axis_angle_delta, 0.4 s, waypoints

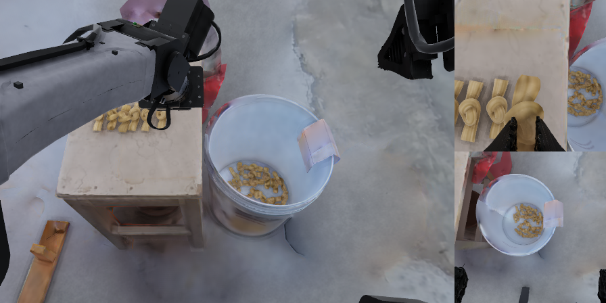R 277 -266 311, 49 3 -87, 3 -100 -1, 94. L 427 13 76, 49 -4 -87, -7 -100 1, 14. Camera 54 0 553, 46 -12 -88, -13 -99 7

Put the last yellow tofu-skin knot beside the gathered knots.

right position: 0.0 0.0 0.0
left position: -0.6 0.2 -4.0; rotation: 0.55 -0.76 0.35 1.2; gripper: 1.3
